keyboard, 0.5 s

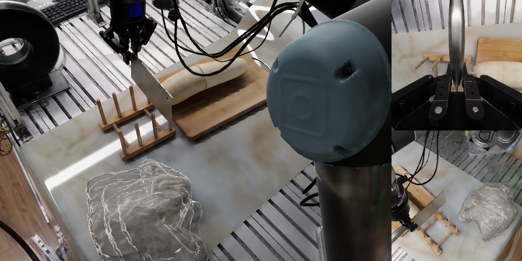R -144 538 629, -8 100 -4, 81 9 58, 17. Camera 709, 2 80 60, 100 -3 0

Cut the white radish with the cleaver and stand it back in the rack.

> d1 f24 w1 k2 j3 x17
